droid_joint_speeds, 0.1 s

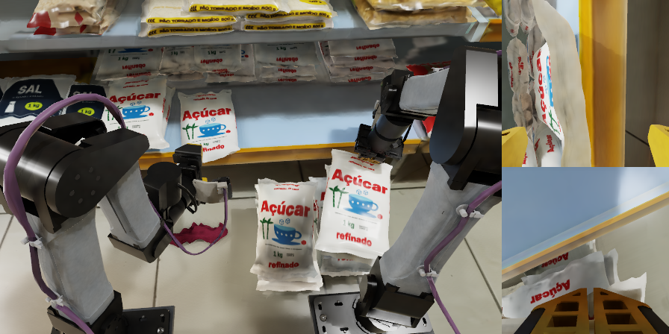R joints -16 113 66 -35 1 8, 352 -335 -6, 14 -5 -99, -41 -91 -1, 0. L joints -26 114 15 77 -4 80, 336 80 21, 86 -34 -38, -41 0 -91, 79. Camera -49 -7 603, 54 -4 -84, -7 -100 1

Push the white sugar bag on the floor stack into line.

[0.11, -0.13, -0.18, -0.05, 0.02, 0.11, 1.00, 0.00, 0.00, 0.00, 0.00, 0.00, 0.00, 0.16]
